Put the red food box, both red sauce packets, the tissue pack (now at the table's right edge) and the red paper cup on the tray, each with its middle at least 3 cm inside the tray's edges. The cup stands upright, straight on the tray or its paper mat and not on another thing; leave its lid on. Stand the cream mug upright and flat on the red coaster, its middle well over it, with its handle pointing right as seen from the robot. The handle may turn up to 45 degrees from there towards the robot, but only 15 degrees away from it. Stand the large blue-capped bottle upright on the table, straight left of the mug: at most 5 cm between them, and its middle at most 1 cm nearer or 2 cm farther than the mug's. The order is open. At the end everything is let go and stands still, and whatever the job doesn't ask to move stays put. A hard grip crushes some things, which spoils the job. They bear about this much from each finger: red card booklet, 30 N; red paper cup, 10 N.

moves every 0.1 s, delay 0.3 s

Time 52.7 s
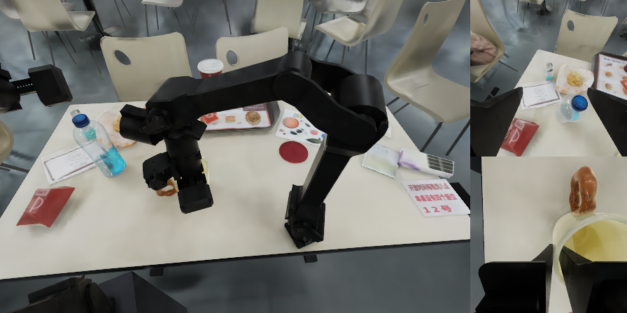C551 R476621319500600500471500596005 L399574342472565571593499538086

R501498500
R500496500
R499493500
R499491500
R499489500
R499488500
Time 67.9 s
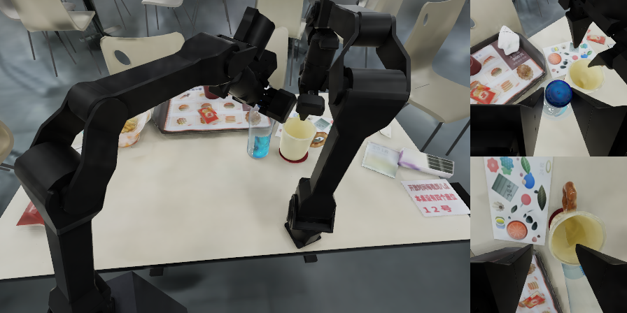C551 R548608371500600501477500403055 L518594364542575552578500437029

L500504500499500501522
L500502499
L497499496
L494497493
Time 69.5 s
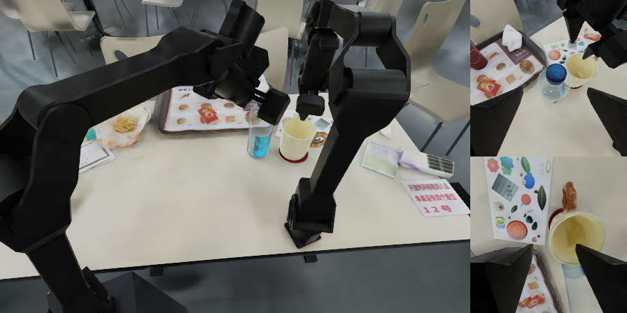C551 R548608371500600501477500403055 L513589358542575551578500437086

L497502502
L488504505499499502500
L475505510499497503500
L462508514499496504500
L449511517499495505500
L438514517498495506500
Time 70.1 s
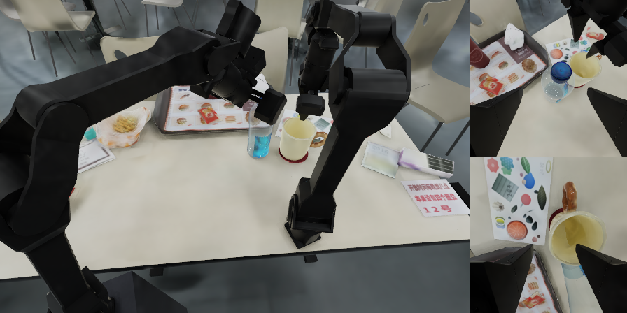C551 R548608371500600501477500403055 L508590360539576552579501439086

L429515515497494506500
L421517510496492507500
L413518505496491507500
L409519497495492506500
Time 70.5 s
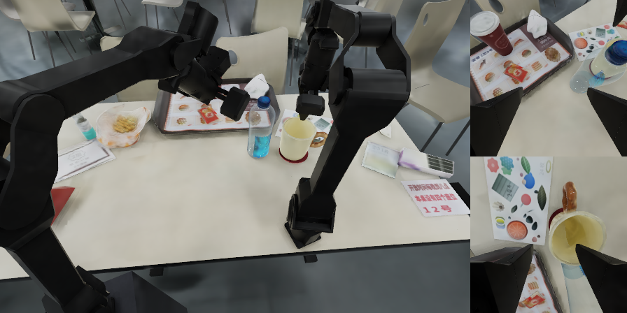C551 R548608371500600501477500403055 L488594366531579552583505444086

L407520489494492505500
L408520480494491505500
L410521472493490504500
L416520463493491503500
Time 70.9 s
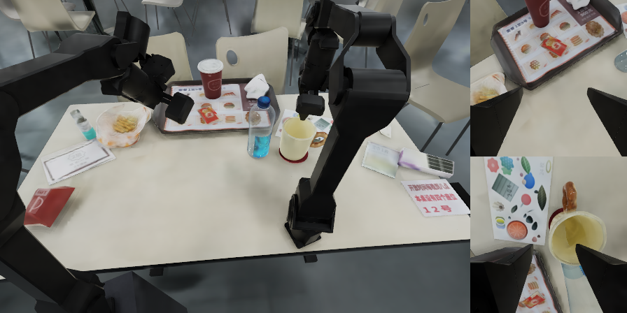C551 R548608371500600501477500403055 L453601367518585550588509453086

L422520456493491502500
L430520450494491501500
L439518447495491499500
L449518444495492498500
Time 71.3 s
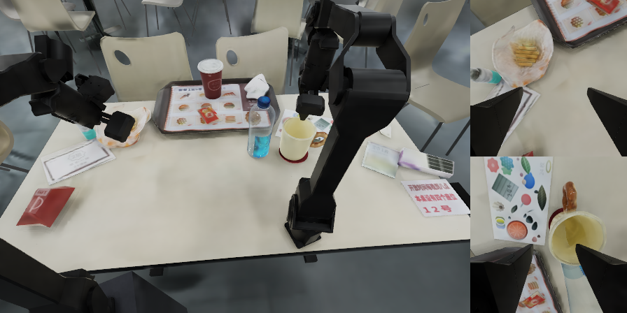C551 R548608371500600501477500403055 L418609355508590543593509464086

L457517444496492498500
L466515447497492498500
L473514450498493498500
L480512454498493497500
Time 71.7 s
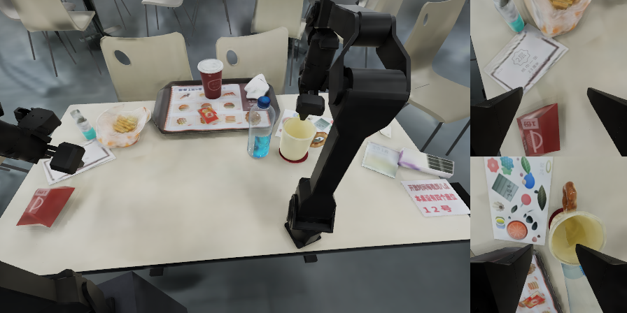C551 R548608371500600501477500403055 L394616334504593538597506476086

L486510460499494497500
L491508466500495498500
L495507474500497499500
L497505481500497499500
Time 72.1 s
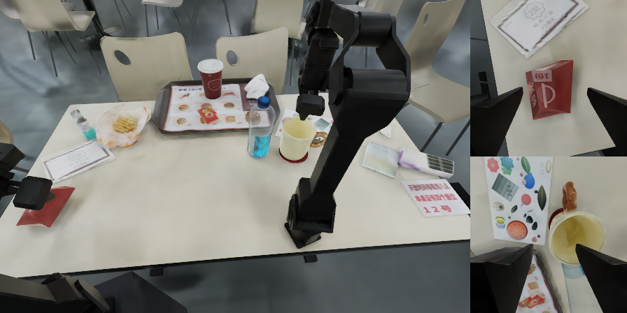C551 R548608371500600501477500403055 L383621314503593535599502486086

L498503489
L499501496
hold
hold
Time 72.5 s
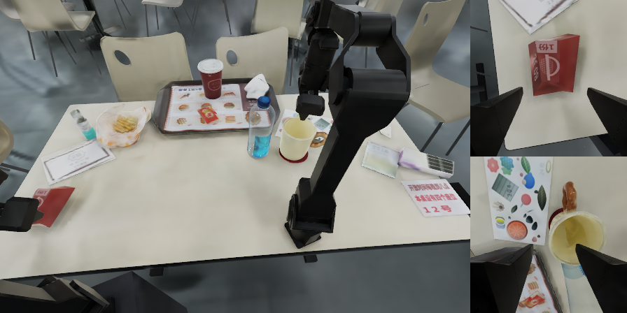C551 R548608371500600501477500403055 L381624304503593536600500492086

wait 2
L500504502
L501508504
L502511505
L501511505
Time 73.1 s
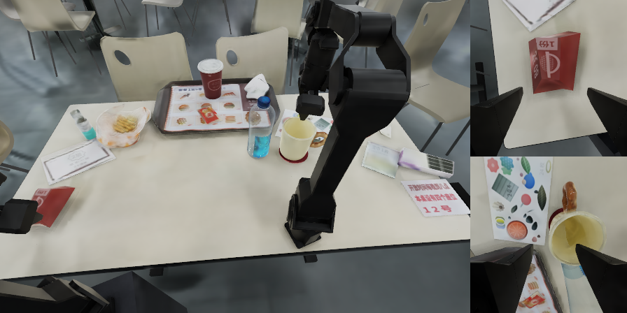C551 R548608371500600501477500403055 L381624305503593536600500491086

L501512504
L501511504
L501512503
L500513502
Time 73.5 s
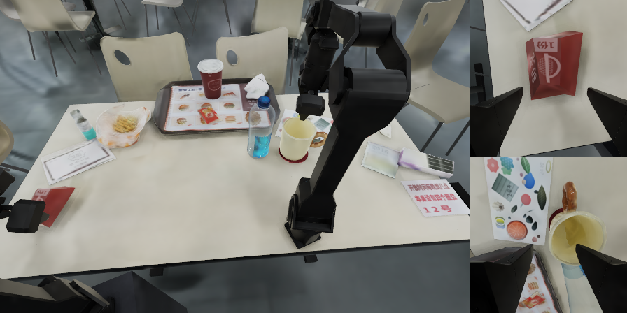C551 R548608371500600501477500403055 L381628306503593536600500491086

L500512504
L500510505
L501506503
L500503503
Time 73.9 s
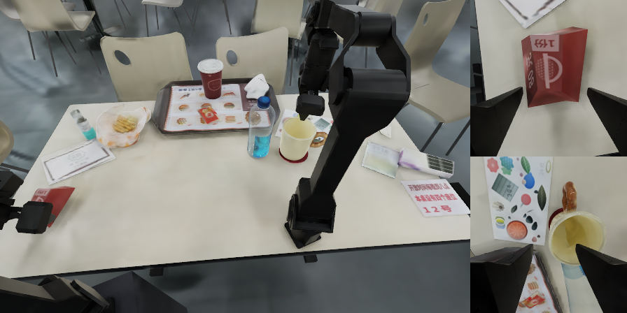C551 R548608371500600501477500403055 L381632308503593536600500491086

L500503505
L500503506
L500502505
L500501502500500500495
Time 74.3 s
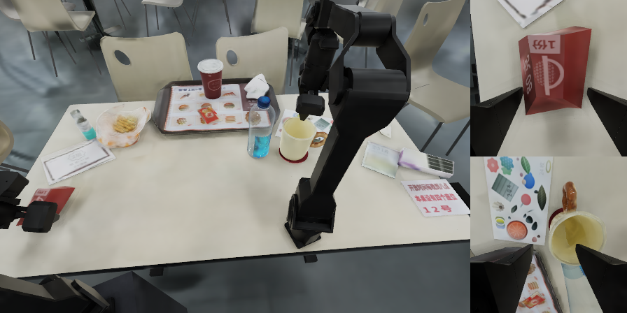C551 R548608371500600501477500403055 L382635309504593536600500491086

L500501500500500500495
L500500500500500500491
L500500500500500500491
L500496500500500500491
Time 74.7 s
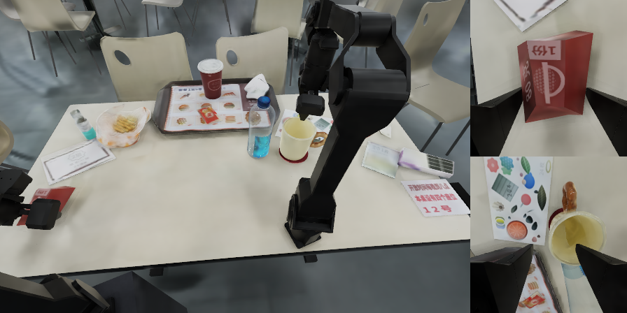C551 R548608371500600501477500403055 L382635311504593536600500491080

L500491500500500500491
L500488500500500500495
L499487500500500500491
L500487500500500500495
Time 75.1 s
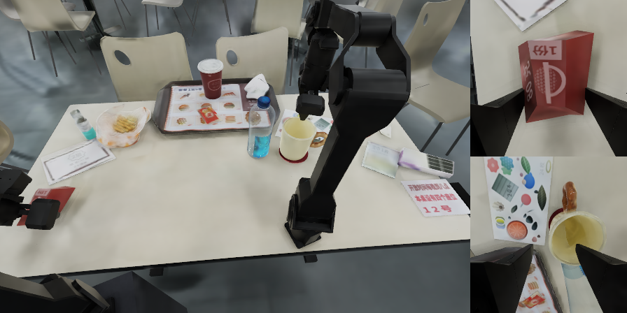C551 R548608371500600501477500403055 L382635311504593536600499491073

L500487500500500500495
L500492500500500500495
L499497500500500501505
hold
